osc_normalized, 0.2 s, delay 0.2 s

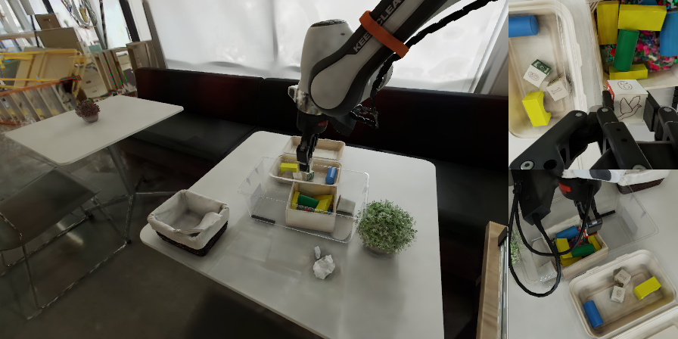R 552 -52 157, 11 -4 -99, -22 97 -6, 32. Camera 270 473 542, 56 -61 -56, -77 -64 -7

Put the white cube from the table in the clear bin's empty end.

[0.164, 0.063, -0.169, -0.042, -0.006, 0.029, 1.00]
